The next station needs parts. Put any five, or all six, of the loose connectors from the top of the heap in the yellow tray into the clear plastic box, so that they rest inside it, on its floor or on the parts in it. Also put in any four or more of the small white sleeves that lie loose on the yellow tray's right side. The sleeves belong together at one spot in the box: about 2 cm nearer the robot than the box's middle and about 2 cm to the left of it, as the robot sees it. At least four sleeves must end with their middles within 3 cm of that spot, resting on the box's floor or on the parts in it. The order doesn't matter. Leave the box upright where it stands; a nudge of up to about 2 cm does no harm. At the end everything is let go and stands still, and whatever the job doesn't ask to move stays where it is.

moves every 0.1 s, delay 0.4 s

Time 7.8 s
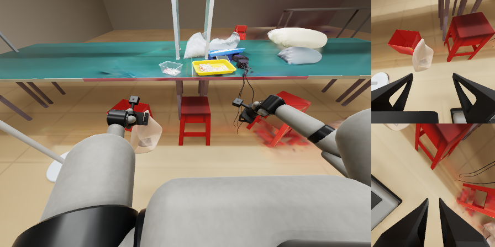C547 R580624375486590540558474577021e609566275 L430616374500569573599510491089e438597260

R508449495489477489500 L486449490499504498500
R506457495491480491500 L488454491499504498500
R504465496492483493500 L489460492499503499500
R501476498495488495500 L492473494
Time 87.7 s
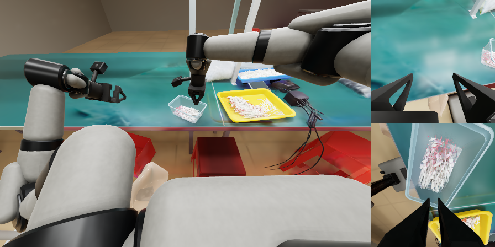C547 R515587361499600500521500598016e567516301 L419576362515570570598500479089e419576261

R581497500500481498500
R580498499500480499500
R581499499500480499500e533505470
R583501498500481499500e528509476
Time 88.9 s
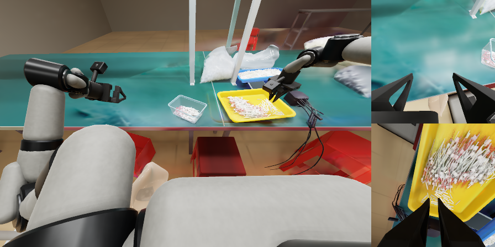C547 R604587362500600502452498587016e607515275 L419576362515570570598500479089e419576261

R501513502
R504506501
R503503501
R502500502
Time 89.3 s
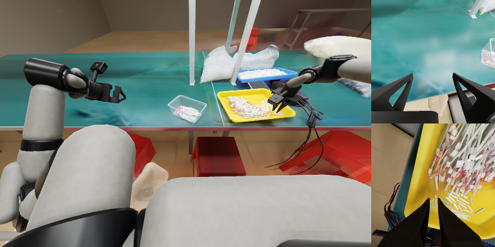C547 R611601360500600499449501586016e607522278 L419576362515570570598500479089e419576261

R502500502
R503500501
R503500501
R502500501
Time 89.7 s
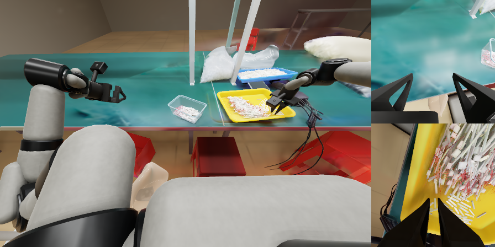C547 R611604360499600499449501586016e607523279 L419576362515570570598500479089e419576261

R502500501
hold
hold
hold
hold
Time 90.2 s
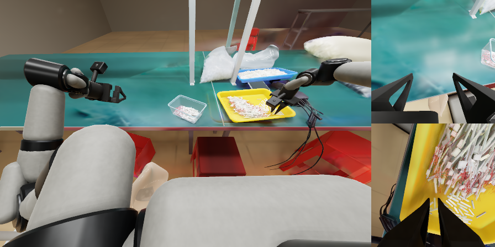C547 R612604360500600499449501586016e607523279 L419576362515570570598500479089e419576261

R501502500
R502505500
R501508499
R500509499
R499507499
R500506499
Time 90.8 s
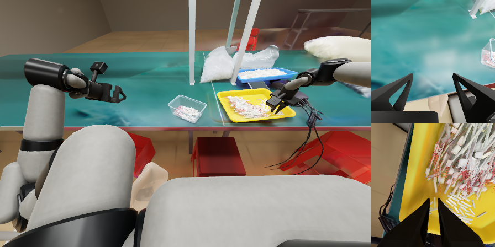C547 R612604361500600500449500586016e607523279 L419576362515570570598500479089e419576261

R500506499500500500484
R500506499500500500484
R500504498
R500505497
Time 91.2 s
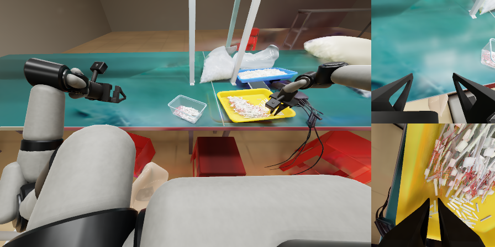C547 R612607361500600500449500586016e607524279 L419576362515570570598500479089e419576261

R500505497
R500504497
R500504497
R500504497
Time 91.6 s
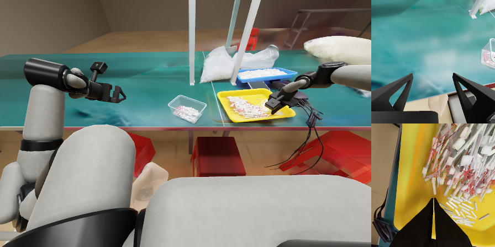C547 R612607362500600501449499586002e607524279 L419576362515570570598500479089e419576261

R500505497
R500505497
R500495497
R500486497
R498464498
R497443499
R481444501501502500499
R465455501501504500499
R444478499499507500499
R435493498499510500499
R428499498499513500499
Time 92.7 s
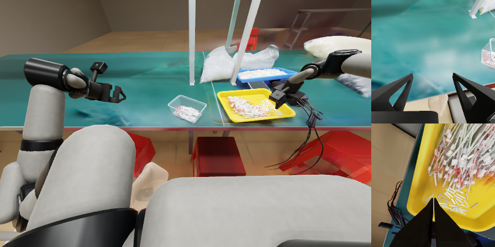C547 R611593361500600500450500587002e607519277 L419576362515570570598500479089e419576261

R427497500499515501499
R427495502500517501499
R427497501500518501499e480502525
R426500499500517501499e476506530
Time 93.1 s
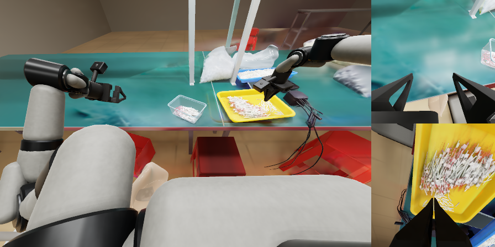C547 R590586361502600501463500593002e605512275 L419576362515570570598500479089e419576261

R425500499499517501499
R425501498499516501499
R423499499499515502499
R425499500499512501499
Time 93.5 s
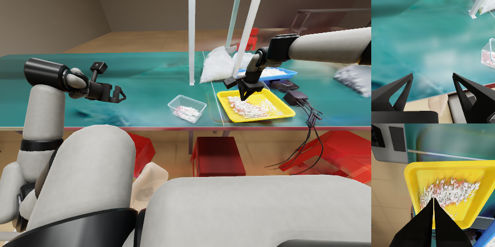C547 R563585363502600501490499600002e597511283 L419576362515570570598500479089e419576261

R426500499499510501499
R424502497499505501499
R424501497499502501499
R433510497
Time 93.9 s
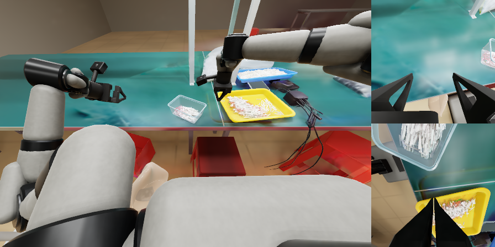C547 R534585363501600502516498599002e581515296 L419576362515570570598500479089e419576261

R440519498
R462532496
R480537497
R495531498
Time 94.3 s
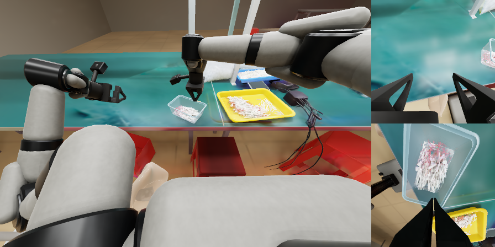C547 R506586364501600502524498597002e560520304 L419576362515570570598500479089e419576261

R500522499
R500509500
R499502500e498496499
Re498494499
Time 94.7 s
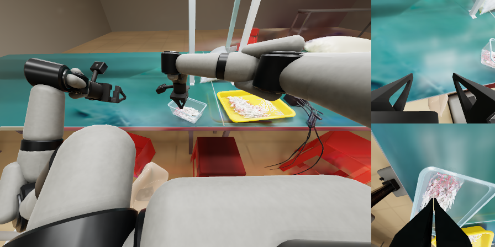C547 R493597363501600501523499597002e547527306 L419576362515570570598500479089e419576261

R499498499
R499499499
R499500498
hold
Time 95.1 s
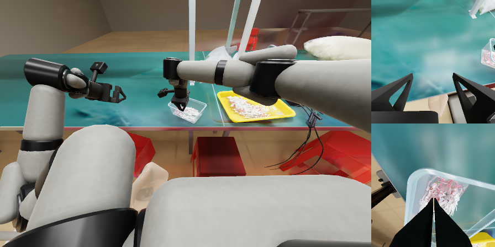C547 R493601363501600501525499597002e547530307 L419576362515570570598500479089e419576261

hold
hold
hold
R500499500500500500514
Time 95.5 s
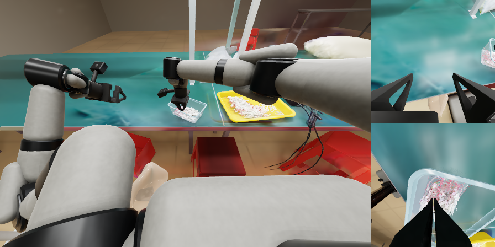C547 R493601363501600501524499597002e546530307 L419576362515570570598500479089e419576261

R500498500500500500511
R500489500500500500508
R501480500
R512466500500500500505
R524459499499500500505
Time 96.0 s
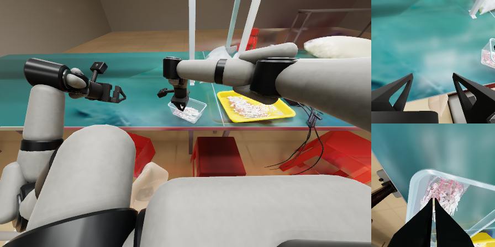C547 R493601363500600501524499597008e546529306 L419576362515570570598500479089e419576261

R549470501
R566486500
R576498499
R578499501e556485480
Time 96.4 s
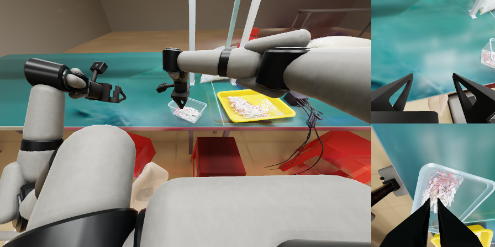C547 R495592363500600501523499597015e550524305 L419576362515570570598500479089e419576261

R575499501e551485476
R574497501
R574497500
R575498498
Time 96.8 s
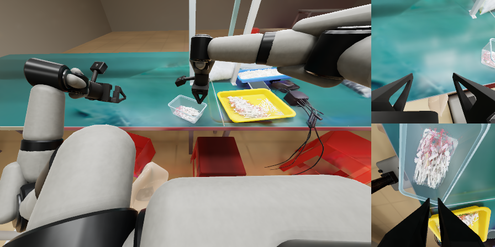C547 R519587362500600500522500597016e569517301 L419576362515570570598500479089e419576261

R574498497
R574497498
R574498497
R574499497500500500500
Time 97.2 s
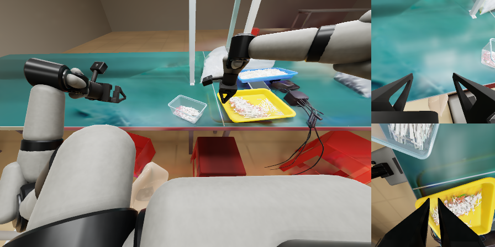C547 R547587362500600501523499597016e587512291 L419576362515570570598500479089e419576261

R576499497
R577501496
R573505496
R569506496
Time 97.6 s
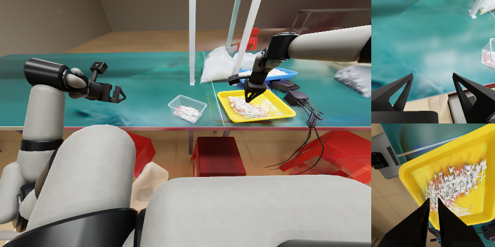C547 R575586362500600502521498598016e598510281 L419576362515570570598500479089e419576261

R551523495
R535538496e509522505
R514540498e506522507
R505534498
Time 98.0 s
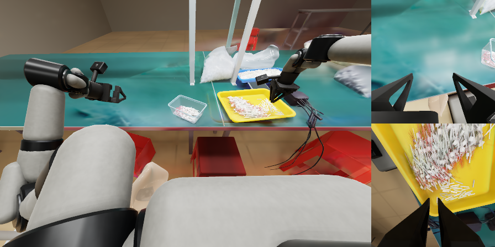C547 R604587362500600502521498598016e605512274 L419576362515570570598500479089e419576261

R502520499
R502512501
R502505501
R502502501
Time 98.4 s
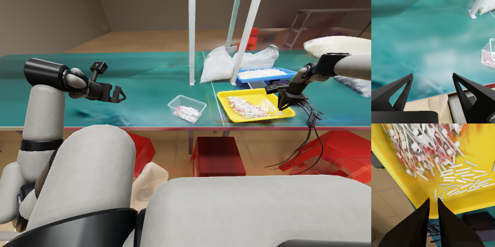C547 R616599360499600500523500597016e608518275 L419576362515570570598500479089e419576261

R502501501
hold
R502500500
R502500500
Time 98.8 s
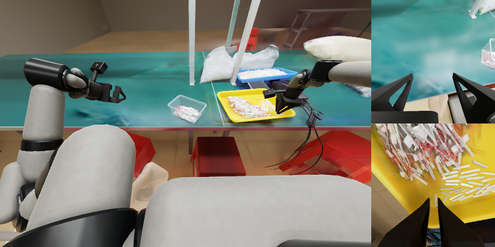C547 R616603360499600500523500597016e608520276 L419576362515570570598500479089e419576261

hold
hold
hold
hold
hold
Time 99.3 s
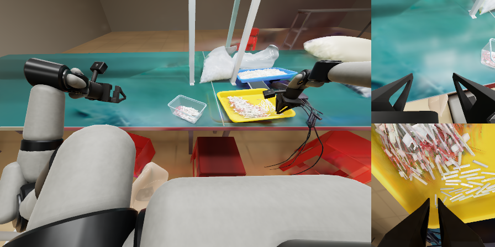C547 R616604360500600500522500597016e608520276 L419576362515570570598500479089e419576261

R500502501500502500500
R500505502500504499500
R500508501499503500500
R499508501
R500507500
R499506501
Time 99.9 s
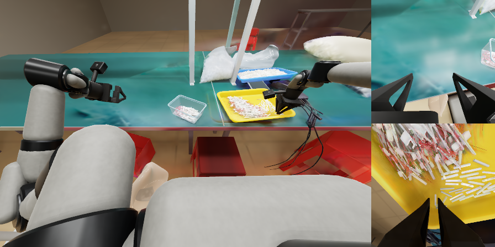C547 R616604361501600500524499597016e608521276 L419576362515570570598500479089e419576261

R499506500500500500484
R499505500500500500485
R498504499
R499503499
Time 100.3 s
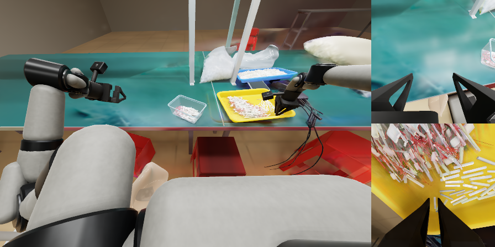C547 R617607361501600500526500597016e607522277 L419576362515570570598500479089e419576261

R499503499
R499503498
R499503498
R499503498
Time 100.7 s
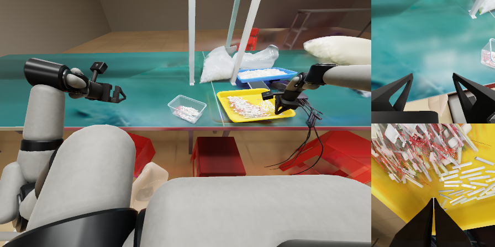C547 R617607361501600500526499597002e607522277 L419576362515570570598500479089e419576261

R499503498
R499503498
R499494498
R499484498
R496461499
R496441500
R480443502
R462455502
R439477501
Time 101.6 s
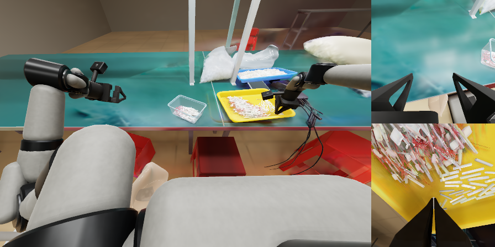C547 R616604361501600500525500597002e607520277 L419576362515570570598500479089e419576261

R429493499
R424499500499498501499
R426497502
R427495502501498501499e485503521
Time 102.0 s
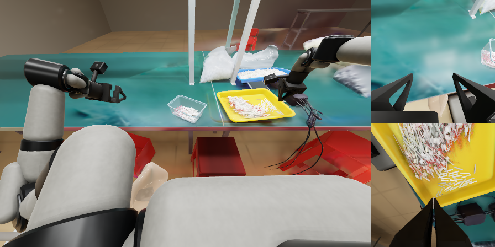C547 R607585362502600502527498596002e606513274 L419576362515570570598500479089e419576261

R427496501e482506524
R427498501
R427499501499498501499
R424498500499497501499
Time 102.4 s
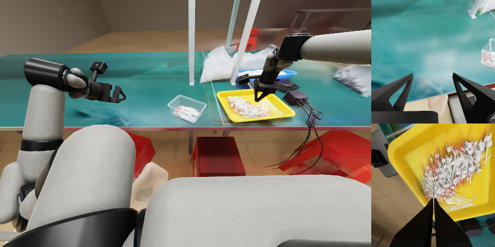C547 R579586361501600500526499597002e600512280 L419576362515570570598500479089e419576261

R424497500
R426497500
R425497500
R425497500
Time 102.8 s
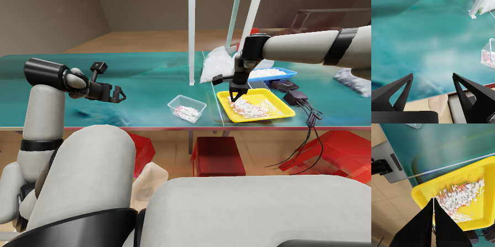C547 R551586362502600500524499597002e590514290 L419576362515570570598500479089e419576261

R425497500
R432506499
R438516497
R460529496
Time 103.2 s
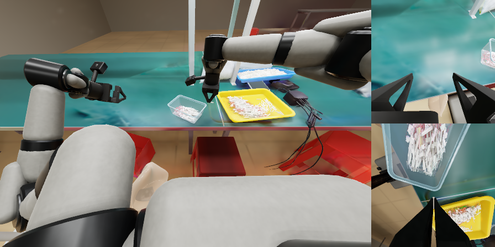C547 R522586362501600500524500597002e572518301 L419576362515570570598500479089e419576261

R479536497
R495529499
R501520500
R500508501
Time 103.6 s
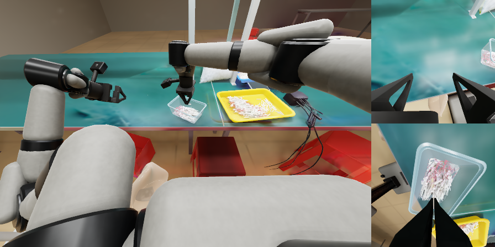C547 R497590362501600500523499597002e553523305 L419576362515570570598500479089e419576261

R499501500e498496499
R499498500e499494499
R499497500
R499498499
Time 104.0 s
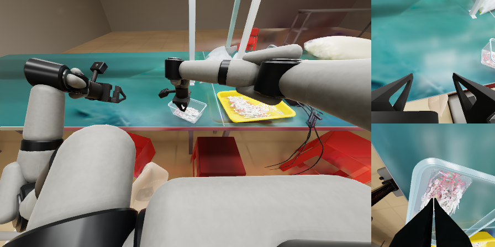C547 R495601362501600500523500597002e549530307 L419576362515570570598500479089e419576261

R500498499
hold
hold
hold
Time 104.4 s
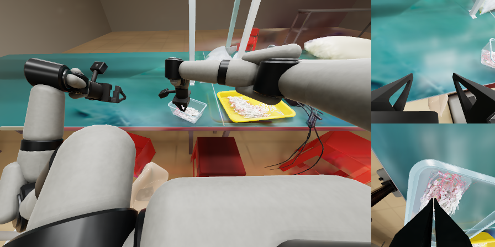C547 R494601362501600500524500597002e548530307 L419576362515570570598500479089e419576261

hold
R500499500500499500514
R500498500500499500511
R500489500500500500508
R500481500
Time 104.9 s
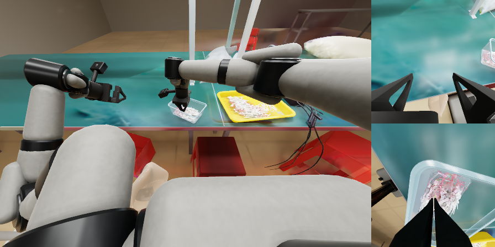C547 R494601362501600500523500597002e548530307 L419576362515570570598500479089e419576261

R500468500
R500460500
R500465501
R500474501
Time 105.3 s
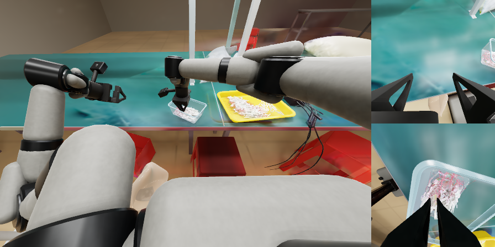C547 R494599362501600500523500597012e548528306 L419576362515570570598500479089e419576261

R500488499e497487496
R501496500e498492497
R502498503
R501499502
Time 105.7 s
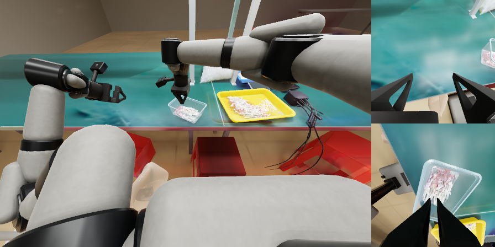C547 R494586362501600501522499598012e548520305 L419576362515570570598500479089e419576261

hold
hold
hold
hold
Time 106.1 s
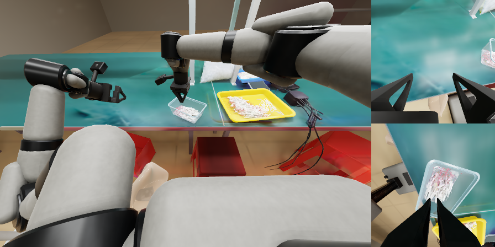C547 R494584362500600500523500597012e547517304 L419576362515570570598500479089e419576261

hold
hold
hold
hold
hold
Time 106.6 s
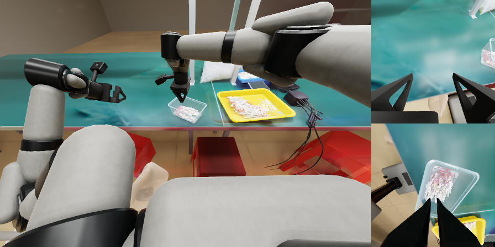C547 R494584362500600500523500597012e547517304 L419576362515570570598500479089e419576261

hold
hold
hold
